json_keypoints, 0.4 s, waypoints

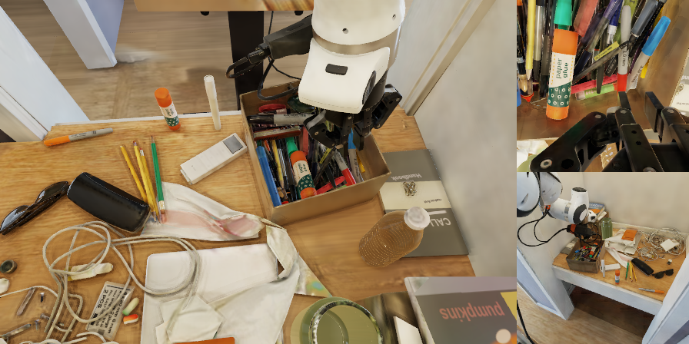R 665 184 133, 8 21 -97, -35 92 17, 22. Camera 928 43 553, -45 0 -89, -1 100 0
{"arm": {"points": [655.1, 158.3, 249.6, 672.0, 164.9, 129.2, 657.3, 203.1, 136.4]}}

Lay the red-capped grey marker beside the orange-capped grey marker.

{"arm": {"points": [665.0, 159.7, 241.9, 682.3, 164.6, 121.4, 667.1, 203.6, 128.3]}}
